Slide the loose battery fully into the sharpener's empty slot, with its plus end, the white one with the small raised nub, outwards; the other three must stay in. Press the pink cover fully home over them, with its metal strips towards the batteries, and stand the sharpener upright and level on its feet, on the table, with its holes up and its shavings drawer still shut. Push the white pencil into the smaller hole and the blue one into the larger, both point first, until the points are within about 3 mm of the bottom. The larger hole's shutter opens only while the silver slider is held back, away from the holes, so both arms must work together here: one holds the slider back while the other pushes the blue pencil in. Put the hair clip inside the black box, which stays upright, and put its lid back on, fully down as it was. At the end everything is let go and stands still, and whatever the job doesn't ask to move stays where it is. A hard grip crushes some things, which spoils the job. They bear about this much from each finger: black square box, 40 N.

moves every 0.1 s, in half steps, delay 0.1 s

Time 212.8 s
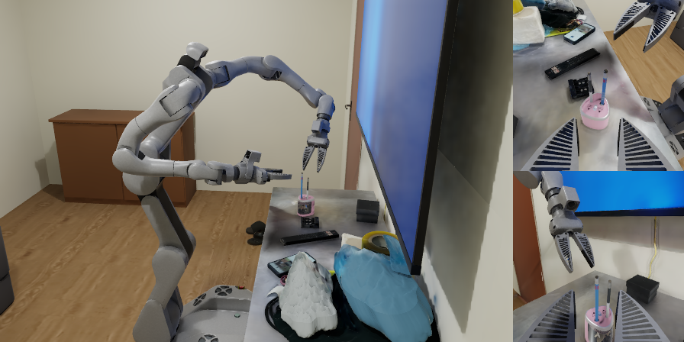C520 R531670708583521552553499415059e376636672 L560678739474575439408498538058e517565806 E500530

R498506500 L503490494
R498506500 L503490494
L502494496
L500496498
hold
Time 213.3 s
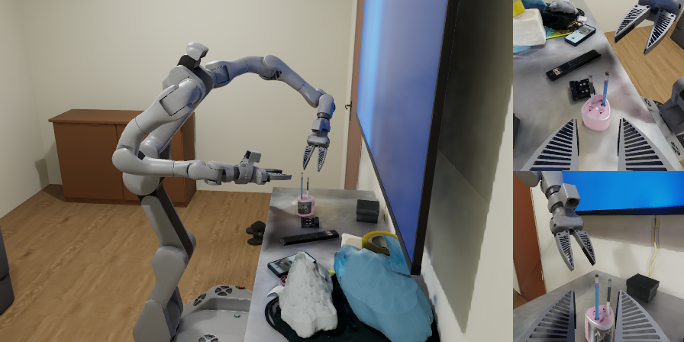C520 R530671708583522552553500415059e375636672 L560677738474574438408499538058e517564806 E500530

hold
hold
hold
hold
hold
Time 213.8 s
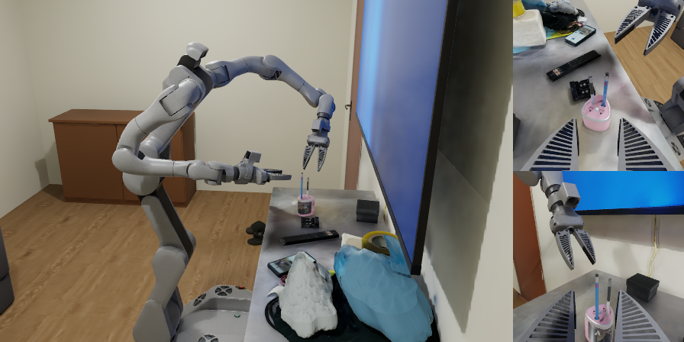C520 R530671708582522552553500415059e375636672 L560676738474574438408499538058e517564807 E500530

hold
hold
hold
hold
hold
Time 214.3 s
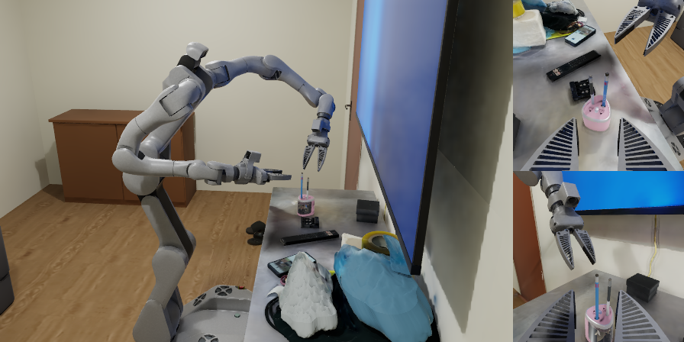C520 R530671708582522552553500415059e375636672 L560676738474574438408499538058e517564807 E500530

hold
hold
hold
hold
hold
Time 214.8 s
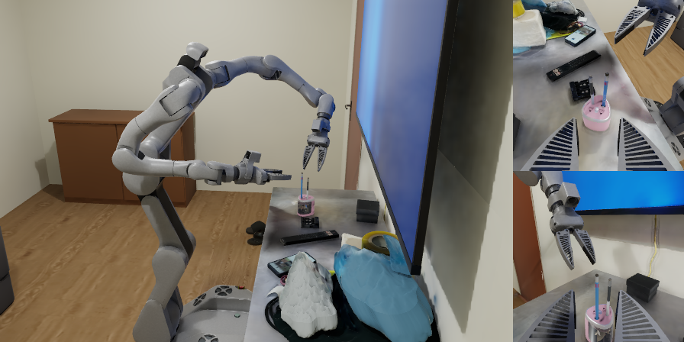C520 R530671708582522552553500415059e375636672 L560676738474574438408499538058e517564807 E500530

done
